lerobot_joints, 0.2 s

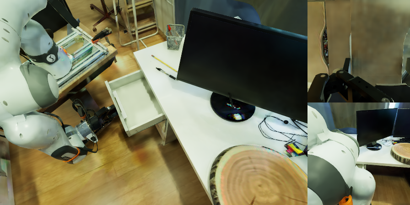R joints -28 86 -6 -108 71 89 -104, 74 -279 -111, 98 -20 -1, 1 -1 100, 88. Camera -67 -695 733, 33 31 -89, 67 -74 -1
{"j1.pos": -27.9, "j2.pos": 85.8, "j3.pos": -5.8, "j4.pos": -107.6, "j5.pos": 71.5, "j6.pos": 88.8, "j7.pos": -103.8, "grip.pos": 100}

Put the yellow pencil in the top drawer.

{"j1.pos": -27.4, "j2.pos": 82.3, "j3.pos": -8.7, "j4.pos": -110.3, "j5.pos": 69.8, "j6.pos": 89.2, "j7.pos": -103.0, "grip.pos": 100}
